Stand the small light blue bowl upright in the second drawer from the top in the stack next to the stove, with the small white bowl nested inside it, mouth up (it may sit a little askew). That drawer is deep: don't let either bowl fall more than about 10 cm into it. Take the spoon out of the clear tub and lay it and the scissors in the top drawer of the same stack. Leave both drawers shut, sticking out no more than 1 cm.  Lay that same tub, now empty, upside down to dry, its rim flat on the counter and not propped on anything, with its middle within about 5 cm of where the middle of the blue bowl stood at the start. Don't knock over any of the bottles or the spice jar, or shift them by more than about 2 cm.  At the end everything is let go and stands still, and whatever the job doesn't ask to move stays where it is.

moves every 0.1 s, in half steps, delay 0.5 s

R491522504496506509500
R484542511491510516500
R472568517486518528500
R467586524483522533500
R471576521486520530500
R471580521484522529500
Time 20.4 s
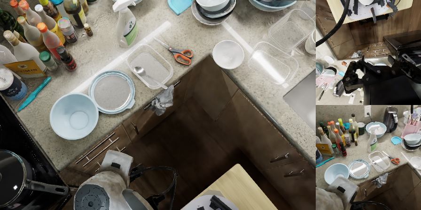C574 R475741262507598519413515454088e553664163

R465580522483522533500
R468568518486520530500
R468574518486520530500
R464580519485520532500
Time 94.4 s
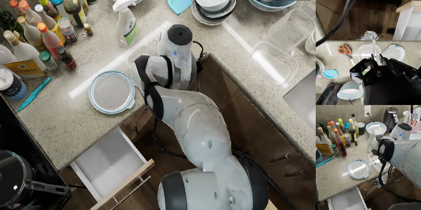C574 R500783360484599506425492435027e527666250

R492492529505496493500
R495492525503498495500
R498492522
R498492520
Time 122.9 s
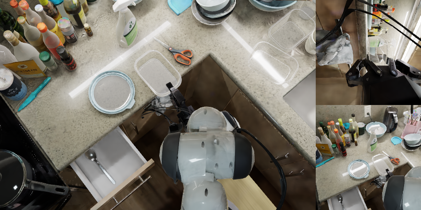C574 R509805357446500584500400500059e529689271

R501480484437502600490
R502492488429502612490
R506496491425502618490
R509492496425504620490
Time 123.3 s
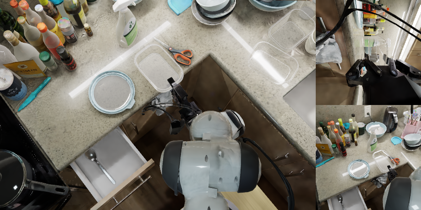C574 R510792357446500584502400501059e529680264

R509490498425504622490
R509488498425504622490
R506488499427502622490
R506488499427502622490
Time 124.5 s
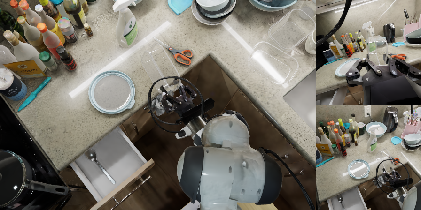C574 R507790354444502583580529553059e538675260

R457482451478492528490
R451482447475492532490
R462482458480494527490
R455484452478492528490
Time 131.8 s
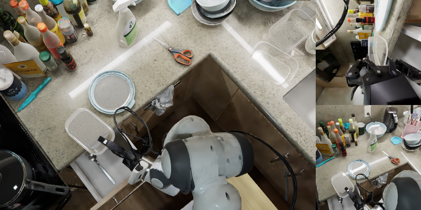C574 R443805302415502552501600499059e529687270

R495506497
R494502499
R498498500
R500496500
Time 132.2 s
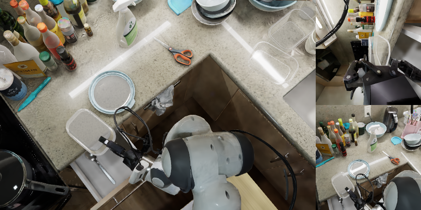C574 R444806302414501551500600500078e529688271

R504496501
R504496501
R504496501
R502496500
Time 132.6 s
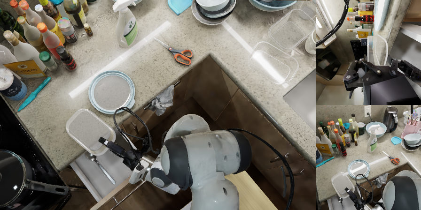C574 R443807302413500550500600500078e528690272

R502496500
R502496500
R502496500
R502496500
R502496500
R502496498
R502496498
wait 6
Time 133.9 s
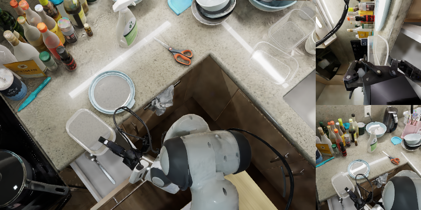C574 R443807302413500550500600500078e528690272

hold
hold
R526500485
R549498467
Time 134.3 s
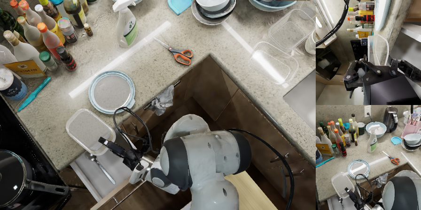C574 R443807302413500550500600500078e528690271

R547498469
R553496470
R549494469
R530488471500502492500
R513484478495502483500
R492476480490500469489
R479470484482500456489
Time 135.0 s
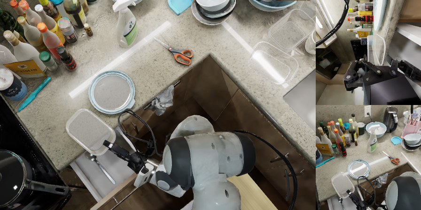C574 R448807298413501549500600498078e531689271

R471464482479498453487
R471456480478498455500
R479458482483498464495
R485466485489498473500
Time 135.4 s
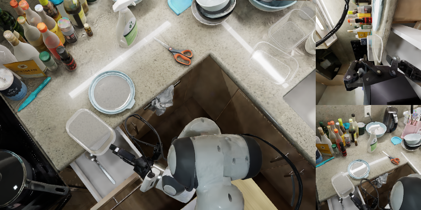C574 R453807294414504550502600495077e532685268

R480478500493500482500
R473490515496502489500
R454498534497502493500
R435502548
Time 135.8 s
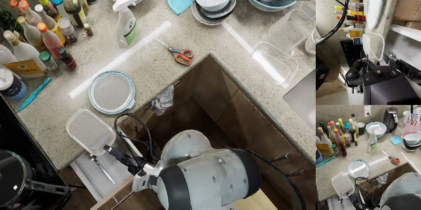C574 R450805292417527549522596485062e526670254

R421504560
R412508564
R410514563
R409518565
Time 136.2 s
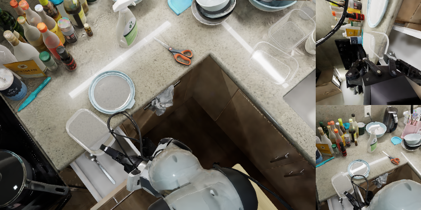C574 R449800292420536547531593482060e521662242

R422522554
R433522542494500501500
R450520525494502499500
R462516515494502499500
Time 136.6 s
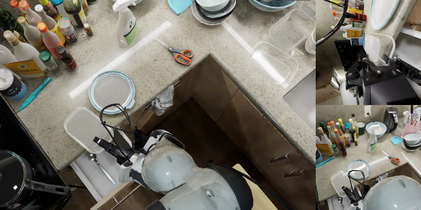C574 R442798300420536548532593483060e519662243

R487492491491504494494
R508468471488508489494
R523446456489510485491
R535426446491510484500
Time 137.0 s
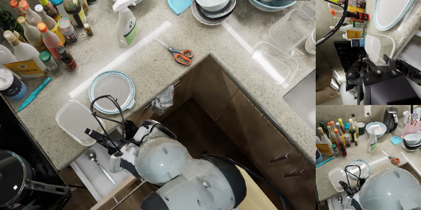C574 R435798307420536547532593483060e518665247

R529434457529486465500
R520450469568462446500
R507470483597442434500
R495490487611432426500
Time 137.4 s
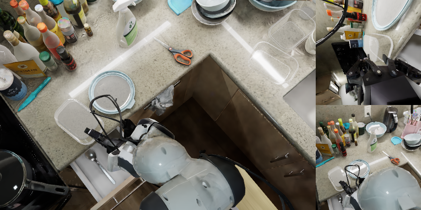C574 R435799306422541547534591478054e517664245

R489500492615428423500
R487504495618426422500
R484502497622424420500
R482502496622422419500
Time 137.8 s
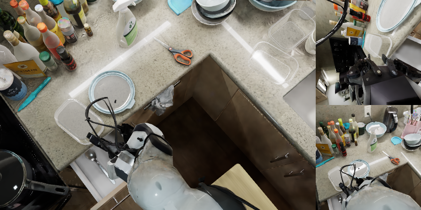C574 R440790302426547548551586496050e517657230

R482500496625422417500
R482500496627420417500
R482500496627418415500
R482500496629418414500
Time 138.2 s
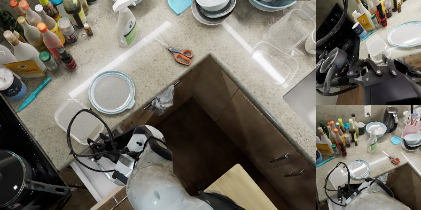C574 R441790301426547548567547557050e516656227

R482500496631418414500
R482500496634416413500
R482498496634414413500
R482498496636414411500
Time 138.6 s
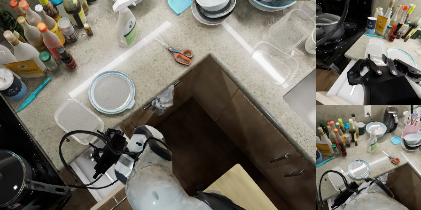C574 R441790301426547548545481587050e516656227

R503488515604426427500
R524476533571440443500
R524476533538460463500
R532470545518472471500
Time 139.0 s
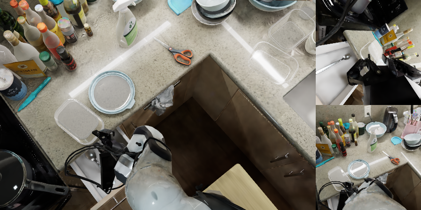C574 R441790301427548548496426567050e515656227

R537468550509476473500
R548466557503476474500
R538472553502484480500
R540470555500484482500
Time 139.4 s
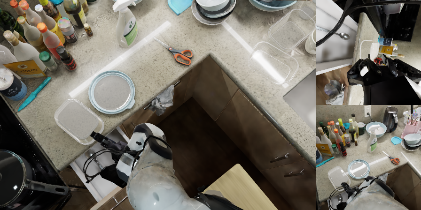C574 R443790301426549547457413523050e515655226

R542472553500482480500
R549472559498480477500
R538474555500484482500
R539476559500484482500
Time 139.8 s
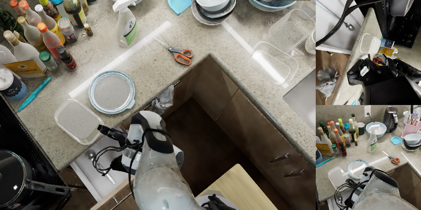C574 R452784309428557539442419509050e518654222

R541480561500480480500
R545480568500478478500
R533484560501482484500
R532488564501480484500
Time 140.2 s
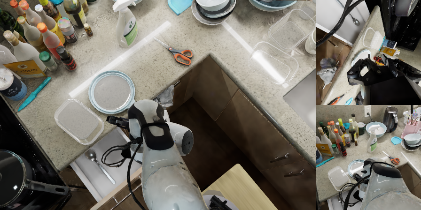C574 R460780316430564532433426504050e520653221

R531496567501474484500
R537500579502472482500
R525506568500476488500
R524514574500476488500
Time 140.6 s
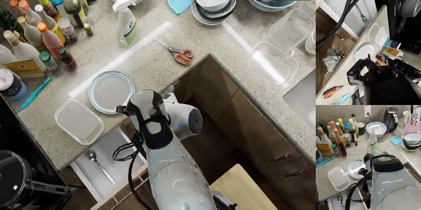C574 R469776324436572527425434498050e522653221

R525520578502472488500
R531520590503468484500
R518520575502476490500
R519524579502474490500
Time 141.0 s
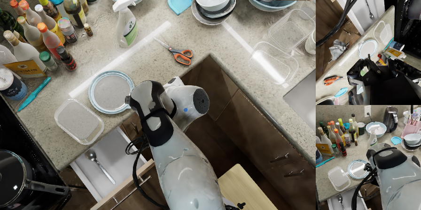C574 R478772332441578522419442488050e524653223

R520530582504470489500
R527532591507466485500
R531534600509462485500
R534536605509460485500
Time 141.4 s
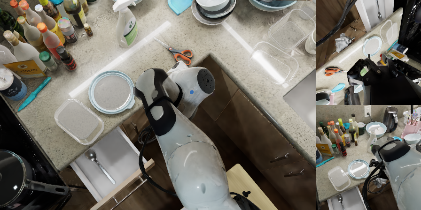C574 R485772340446582518416450478050e525655230

R534540605509460485500
R534542605509458484500
R532542604509458484500
R530542604509458484500
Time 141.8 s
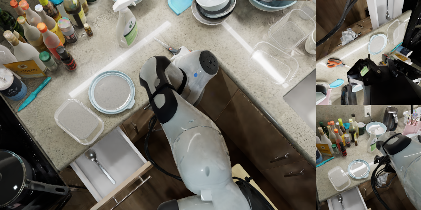C574 R491773350451586514416457468050e526659238

R532544604509460484500
R532548604509460484500
R532550604510460482500
R533558600510462482500
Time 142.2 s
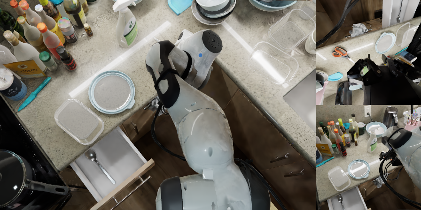C574 R499775362457590511418467453050e527664247

R528560593510464482500
R522562582510468482500
R514558570509472485500
R502548553506476489500
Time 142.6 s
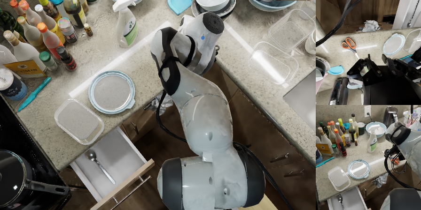C574 R507778374465593510424478439050e527672257

R497544544506478491500
R494540540506480491500
R493540535506482491500
R491540533504484491500
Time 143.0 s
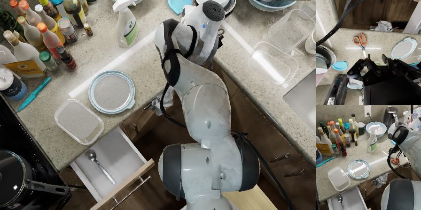C574 R515782385473595511430488430050e528680265

R490540531504484491500
R488540530505484493500
R488540530505484493500
R488540528505486493500
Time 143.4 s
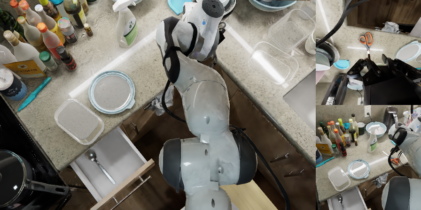C574 R518785390476596513433493426050e528684268

R487538526505486493500
R483536523505488495500
R480532520505488497500
R480532518503490496500
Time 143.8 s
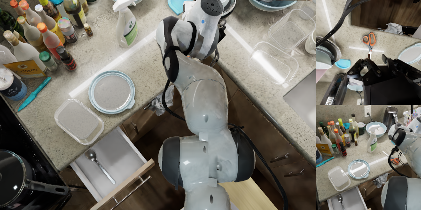C574 R519786392479597513435496424050e528687270

R480530518503490496500
R480530518503490496500
R481528514503492496500
R487522512502494498500
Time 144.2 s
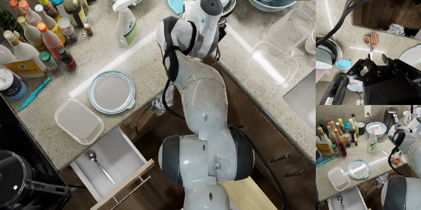C574 R520787393480597514437498423050e528688270

R495510507
R501500504
R506494501
R504492499
